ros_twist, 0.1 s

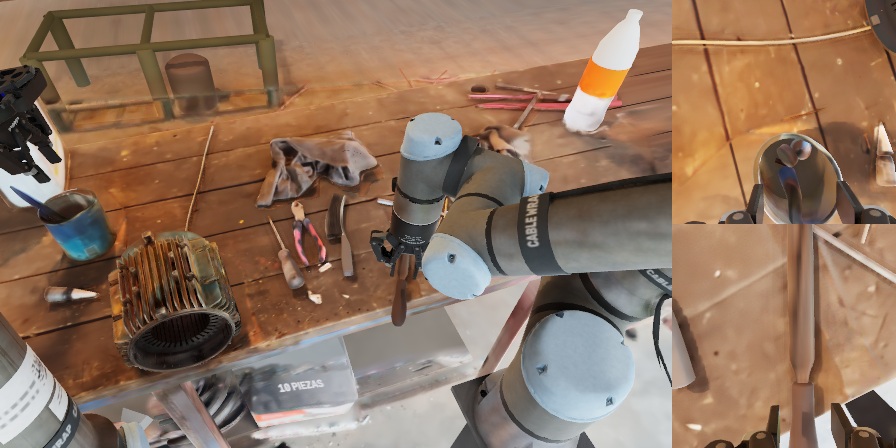R 289 -270 61, 0 0 -100, -47 -89 0, 38. L 602 310 206, -5 -21 -98, -97 26 0, 52. Camera -127 -3 715, 64 -21 -74, -30 -95 0

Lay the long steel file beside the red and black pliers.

right_twist: {linear: {x: 0.002, y: 0.003, z: -0.054}, angular: {x: 0.00, y: 0.00, z: 0.00}}
right_gripper: {position: 0.038}
left_twist: {linear: {x: 0.000, y: 0.000, z: 0.000}, angular: {x: 0.00, y: 0.00, z: 0.00}}
left_gripper: {position: 0.052}
